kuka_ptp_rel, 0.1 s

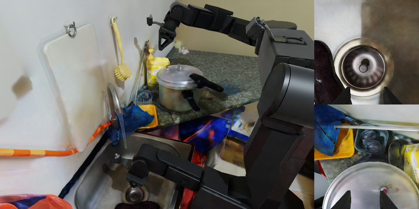R joints -85 55 70 -114 -79 -38 88, 448 -251 324, 37 10 -92, 32 -95 3, 29. L joints 7 -6 -3 95 7 3 -86, 405 219 -41, 28 -2 -96, 0 -100 2, 33. Camera 173 662 656, 25 -78 -57, -95 -31 0

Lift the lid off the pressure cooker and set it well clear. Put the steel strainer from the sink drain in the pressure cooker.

R: PTP_REL {A1 -1.15, A2 -0.11, A3 1.31, A4 1.13, A5 -1.14, A6 0.44, A7 0.28}
R: GRIP(29.5)
L: PTP_REL {A1 0.11, A2 0.10, A3 -0.08, A4 -0.18, A5 -0.19, A6 0.12, A7 -0.50}
L: GRIP(33.9)
